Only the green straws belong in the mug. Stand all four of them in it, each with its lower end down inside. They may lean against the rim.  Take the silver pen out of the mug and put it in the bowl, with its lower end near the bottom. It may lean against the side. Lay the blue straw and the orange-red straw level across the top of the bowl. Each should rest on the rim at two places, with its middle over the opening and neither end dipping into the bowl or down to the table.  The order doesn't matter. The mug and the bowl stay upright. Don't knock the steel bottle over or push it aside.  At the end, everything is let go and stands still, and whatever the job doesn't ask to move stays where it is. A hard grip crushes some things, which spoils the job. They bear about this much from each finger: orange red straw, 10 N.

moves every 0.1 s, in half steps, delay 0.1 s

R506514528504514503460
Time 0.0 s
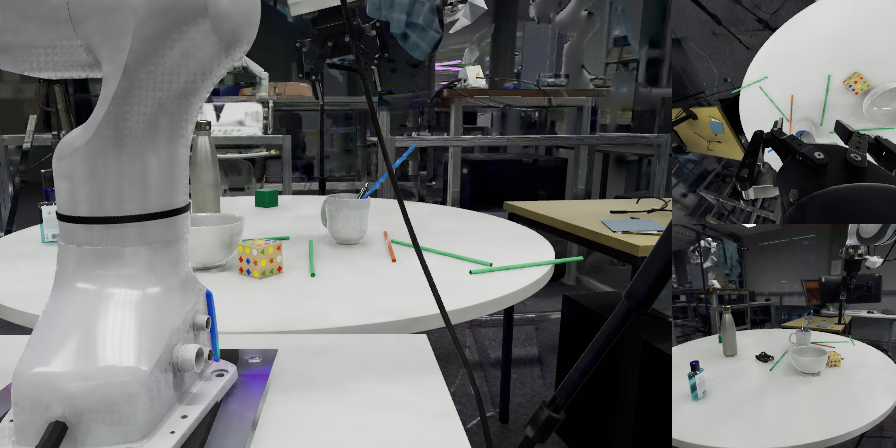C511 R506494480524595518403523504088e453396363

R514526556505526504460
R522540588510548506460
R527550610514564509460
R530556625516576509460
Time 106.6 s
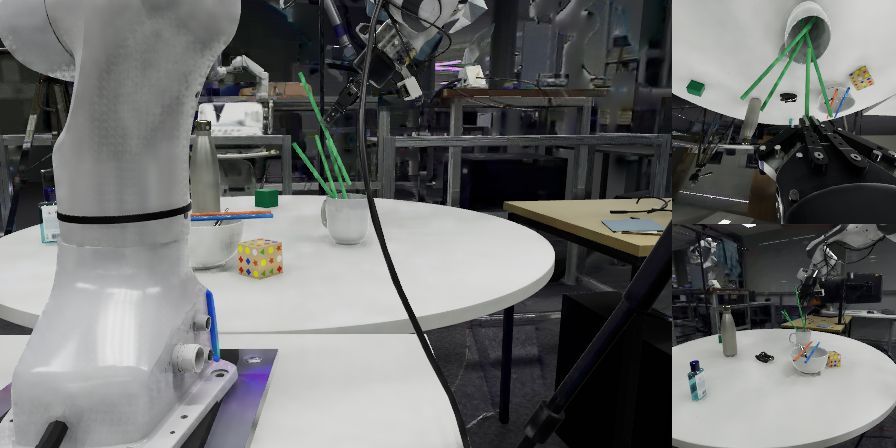C511 R493503537433574502498500400008e489431430

hold
R505502497
R505500497
hold
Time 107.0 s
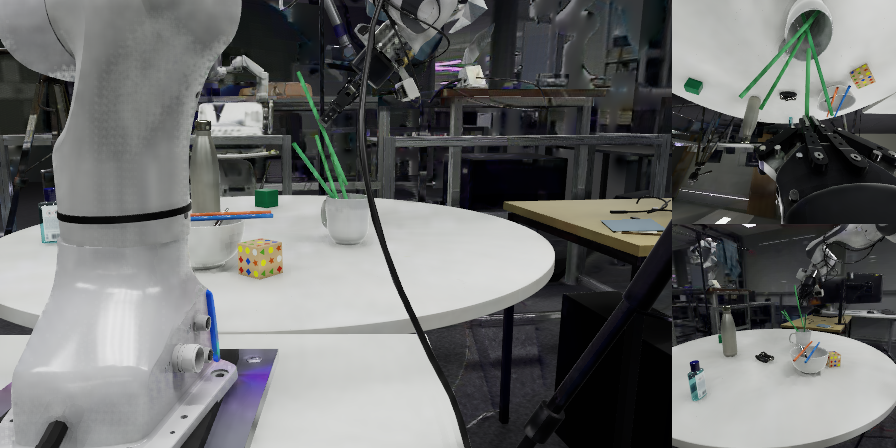C511 R493503536432574501498500400008e489431431

hold
hold
hold
hold
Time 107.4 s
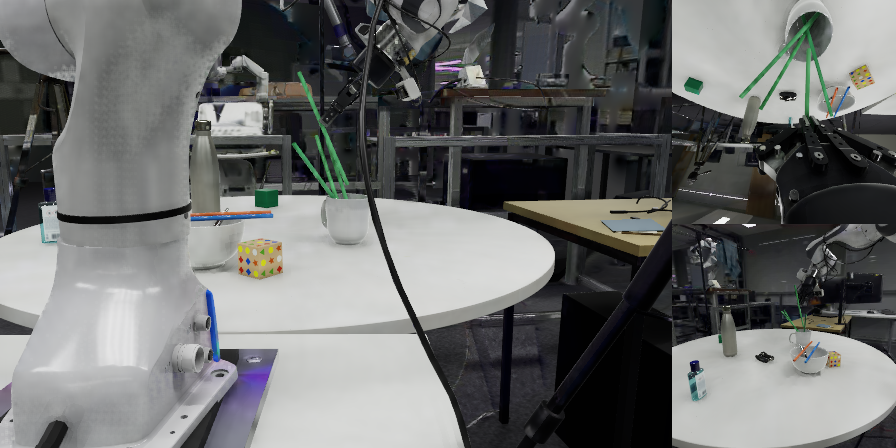C511 R493503536432574501499500400008e489432431

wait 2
R503526501
R504552503500500504500
R506584506499500507500
R506608511499502507500
R508608516501502506500
R509598520
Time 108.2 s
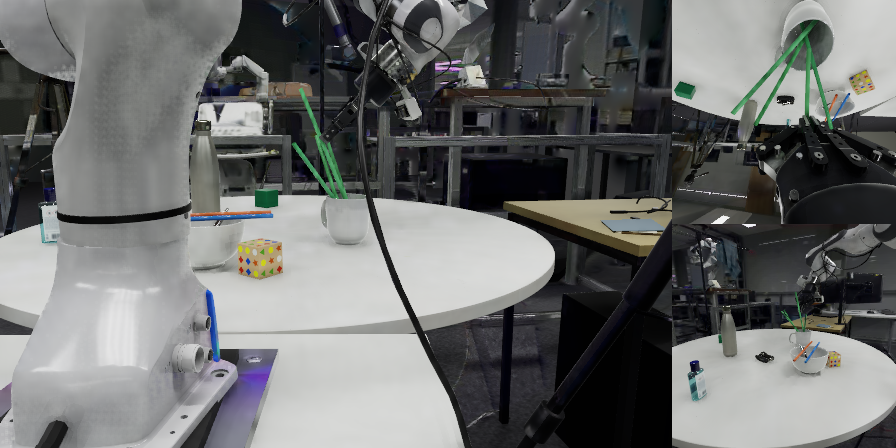C511 R493513535430572499500499400008e490436433

R509574520
R509556520504504500500
R509538520505504497500
R508526519505504497500
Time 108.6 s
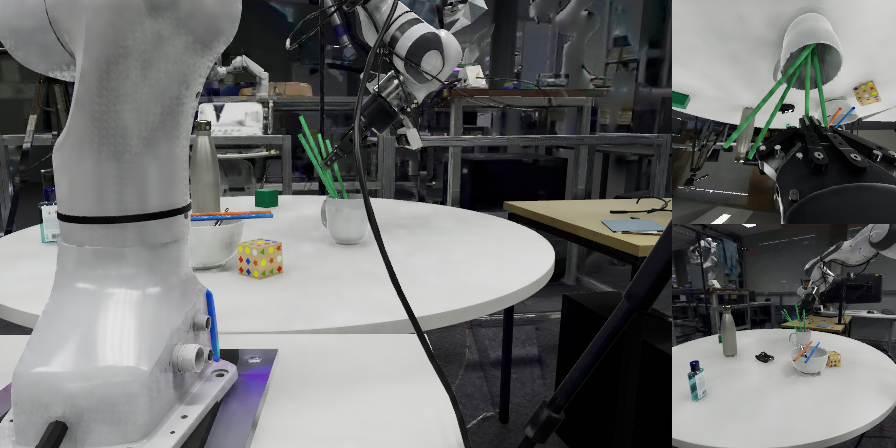C511 R494525536429570498501498400008e492442435

R507516517505504497500
R504512516
R504508516
R504508516
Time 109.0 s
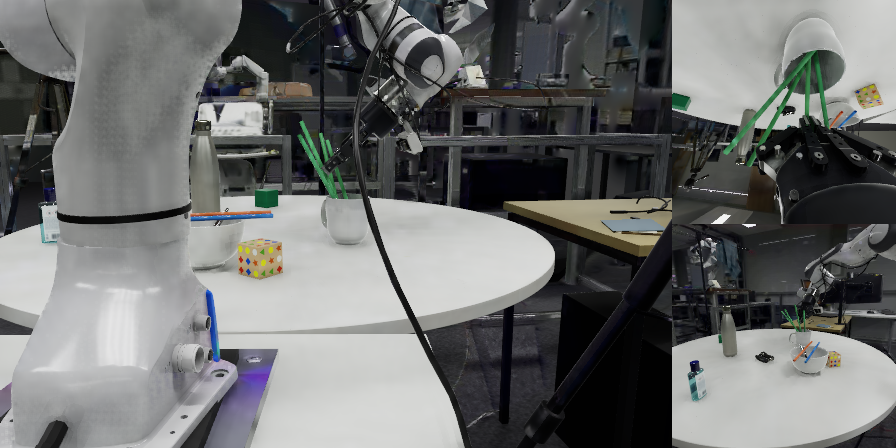C511 R494527536429570499500499400008e493443436

R503508514
R503508514
R501508511
R499504507
R498502505
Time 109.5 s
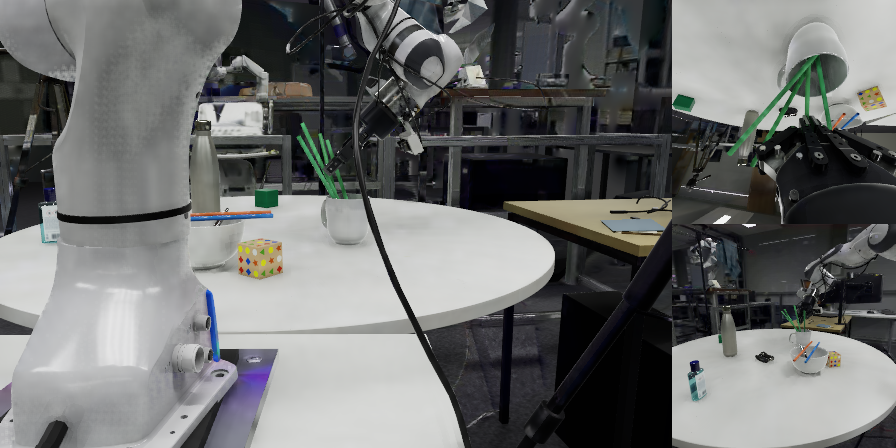C511 R495527538430571501499500400008e493443436

hold
hold
hold
hold
